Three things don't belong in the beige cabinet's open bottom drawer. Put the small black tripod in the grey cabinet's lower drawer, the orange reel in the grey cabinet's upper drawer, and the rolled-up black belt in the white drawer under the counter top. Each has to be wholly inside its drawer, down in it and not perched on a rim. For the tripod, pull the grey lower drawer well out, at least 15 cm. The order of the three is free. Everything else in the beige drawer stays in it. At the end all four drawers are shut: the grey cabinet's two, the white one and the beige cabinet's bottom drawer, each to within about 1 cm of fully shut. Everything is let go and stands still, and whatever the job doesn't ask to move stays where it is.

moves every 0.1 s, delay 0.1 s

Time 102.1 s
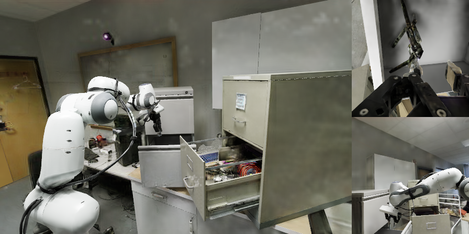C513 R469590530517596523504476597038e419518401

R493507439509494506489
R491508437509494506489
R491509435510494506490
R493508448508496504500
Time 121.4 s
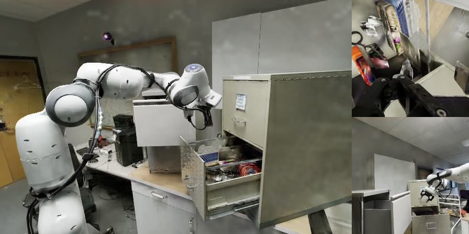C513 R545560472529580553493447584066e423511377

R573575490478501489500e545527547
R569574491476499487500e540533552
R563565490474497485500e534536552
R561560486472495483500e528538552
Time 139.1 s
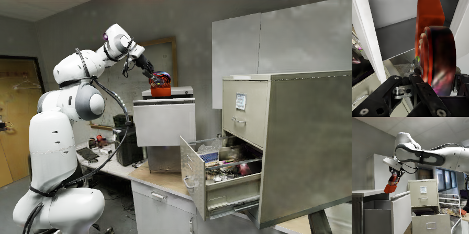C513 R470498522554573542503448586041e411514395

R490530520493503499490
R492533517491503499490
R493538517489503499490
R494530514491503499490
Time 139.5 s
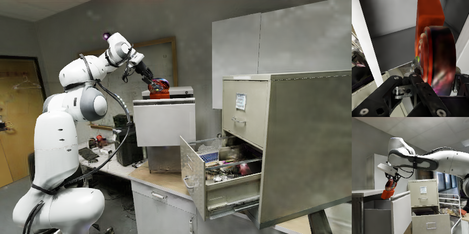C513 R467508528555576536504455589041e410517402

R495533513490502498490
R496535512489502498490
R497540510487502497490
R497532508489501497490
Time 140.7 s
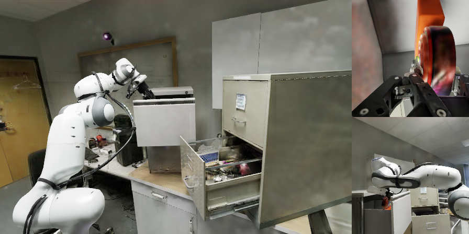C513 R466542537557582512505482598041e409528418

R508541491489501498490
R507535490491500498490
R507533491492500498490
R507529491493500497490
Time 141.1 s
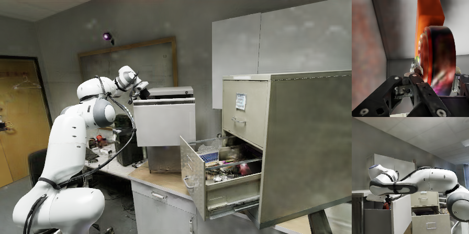C513 R468553537557582505506491599041e409530420

R506526491494500498490
R504518491495500498490
R503514492496501498490
R502512492496501498490
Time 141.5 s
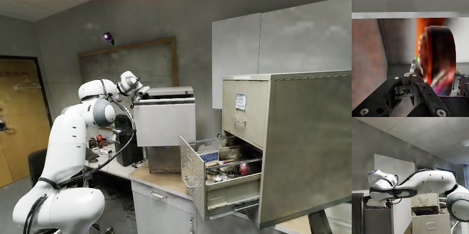C513 R469561537557582501505495600041e409530420

R501508492497501498490
R501509493497501498490
R501510494497501498490
R501510493497501498490
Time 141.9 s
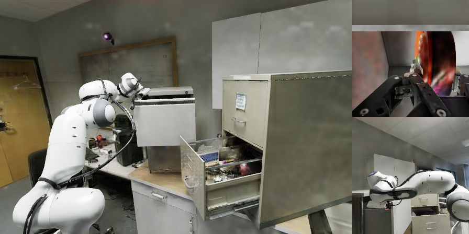C513 R469564536557582500505497600041e409530420

R501511494497501498490
R500511494497501498490
R500511494497501498490
R500508493497501498490
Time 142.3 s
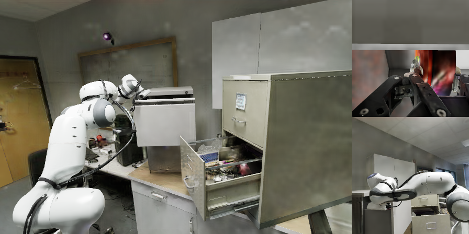C513 R469566536557582499504498600041e409530420

R500506493497501498490
R500506493498501498490
R500506493498501498490
R500506493498501498490
R500506493498502498490
R500506493498502498490
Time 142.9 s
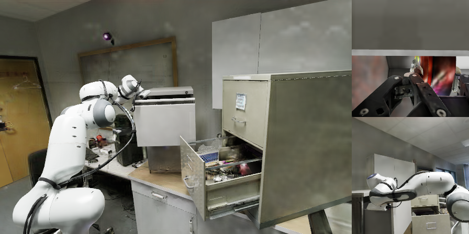C513 R469566537558582499504498600041e409530420

R500506493
R499506493
R500506493
R500506494
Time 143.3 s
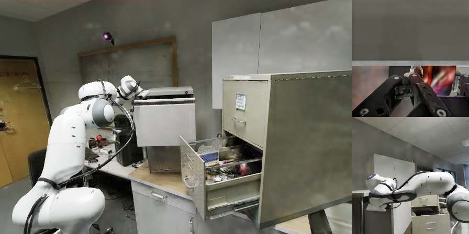C513 R469566536560580499505498600041e408530420

R500506495
R500506495
R499506496
R499506496
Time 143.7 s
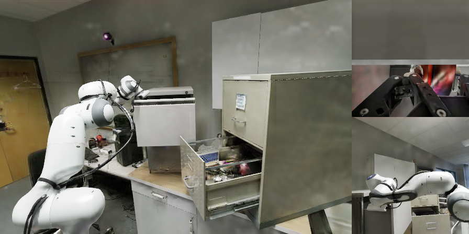C513 R469566536560580498505498600041e408529420

R499504496498500501517
R499501496498500501517
R499498497498500501517
R498493498498500501511
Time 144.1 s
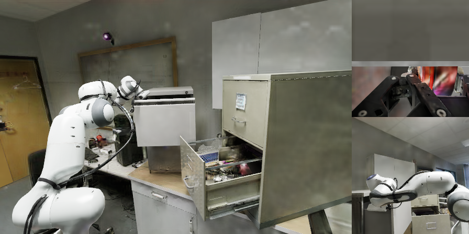C513 R470567535560580497506499600052e408529419

R492480501501499501500
R487469504503499501500
R482458505505499501500
R478451506507499501500
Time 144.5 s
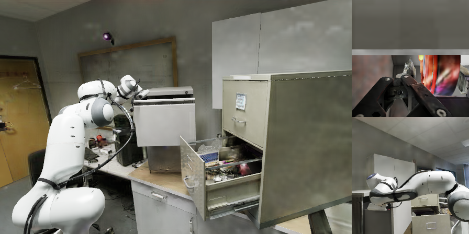C513 R469564534560580497507498600058e408528419

R478447507509499502500
R478444506510499502500
R481440504513499504500
R483436503516498506500
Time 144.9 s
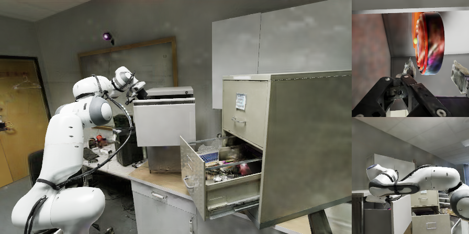C513 R464550535560580504505490599058e407527417

R486434501518498509500
R487434500520497511500
R490444503519497511500
R492455504517497510500
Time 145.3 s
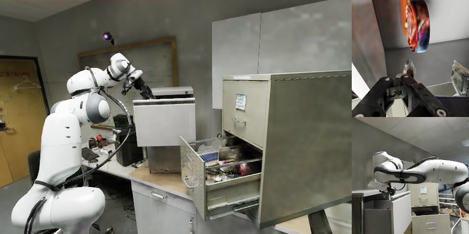C513 R462531533557580517505476597058e407523412

R493473507512498508500
R493486510508498506500
R493495511505498505500
R493498512504498505500
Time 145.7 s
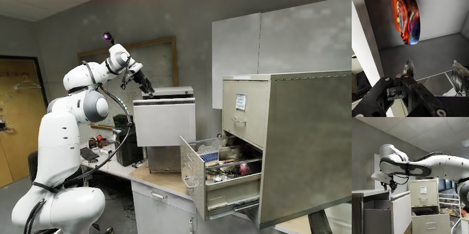C513 R462522531554581525505467594058e408520408

R493498512504498504500
R493498512504498504500
R495497510503499503500
R497497507502499502500
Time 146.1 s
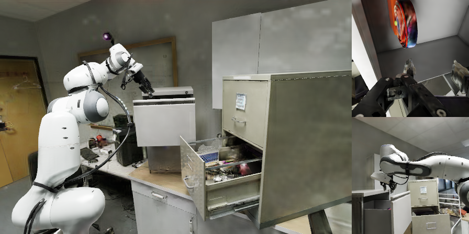C513 R461523532551581527505466594058e409520408

R498497506
R499498504
R500499503
hold
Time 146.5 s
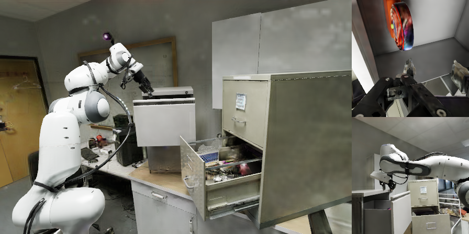C513 R460522534550582529505464593058e409521409

hold
hold
R500500498
R500500497
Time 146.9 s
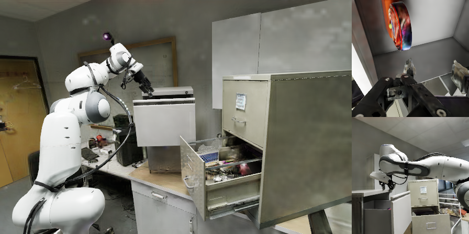C513 R460522535550581529505464593058e409521410

R500500497
R500501497
R500501497
R500501497
R500500498
R500500498
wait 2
R500499491500498503495
R500498482501496506495
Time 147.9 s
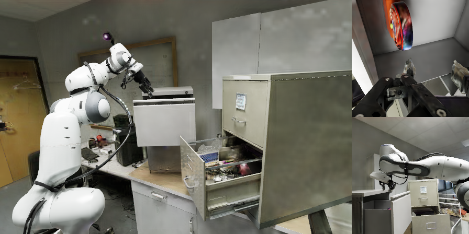C513 R460522534550582529505464593058e409521409

R500498468502493511486
R499498456502491515490
R498499458503491514492
R496500454503490515489
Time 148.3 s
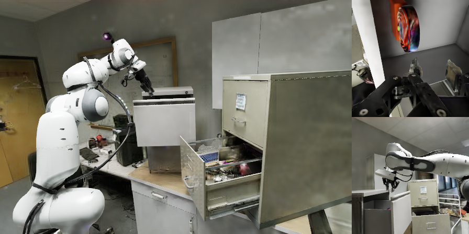C513 R461520525538587532503464593043e411517400

R495503453504489515489
R495505457503490515491
R496506455504490515489
R497506453504490516489
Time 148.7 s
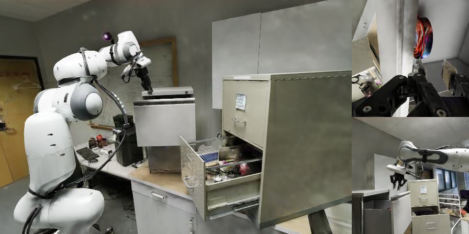C513 R461518514524590536500463593031e412512388

R498507457504491515491
R499520461506491514493
R498534465507492513493
R498540472508494511494
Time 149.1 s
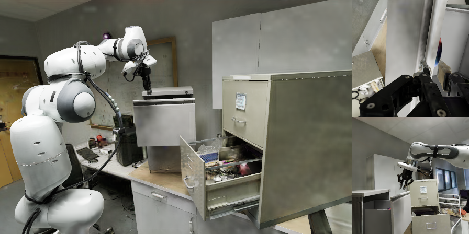C513 R460519503507591542496459591017e413509375

R497548482508496508500
R497552491509498505500
R496556497510499503500
R496544498508500502500
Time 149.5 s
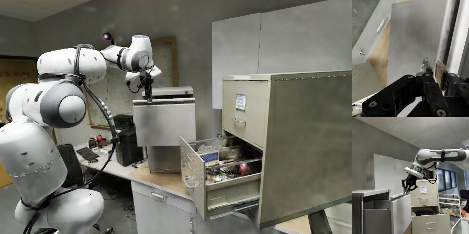C513 R461530499498588548495452588014e413509364

R496541501508501502500
R497537505508501501500
R498528509507501501500
R498520511506500501500
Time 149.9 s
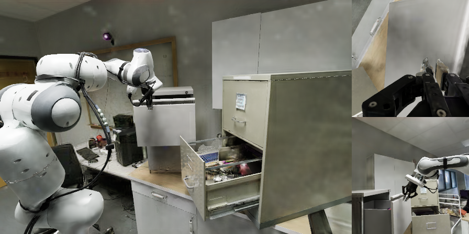C513 R461541501498584554495446584014e413509358

R498510512505500501500
R499505514504501501500
R499503517503501500500
R500504520503501500500
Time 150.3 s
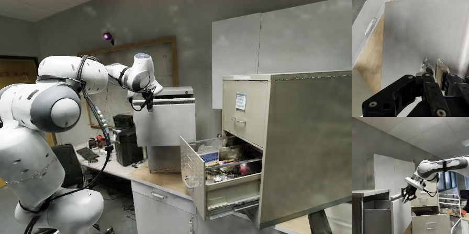C513 R460544503497582556495443582014e413509358

R500504529503501500500
R502503537504501500500
R503503548505501500500
R503503560505501500500
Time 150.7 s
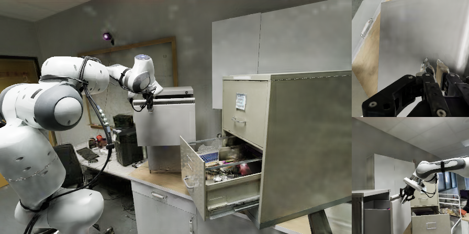C513 R460544507496581558496442581014e413509361

R504503564505501500500
R504503569505501499500
R504503571506501499500
R504503569506501499500
